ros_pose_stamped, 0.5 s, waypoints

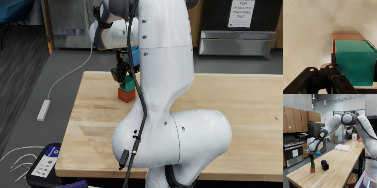R 575 208 74, 0 0 -100, -80 60 -1, 45. Camera -549 -15 844, 80 12 -58, 15 -99 0
pose: {position: {x: 0.5750, y: 0.2076, z: 0.0738}, orientation: {x: -0.450, y: 0.893, z: -0.003, w: 0.001}}
gripper: {position: 0.0448}

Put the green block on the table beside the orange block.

pose: {position: {x: 0.5850, y: 0.2610, z: 0.1032}, orientation: {x: -0.450, y: 0.893, z: -0.003, w: 0.001}}
gripper: {position: 0.0056}
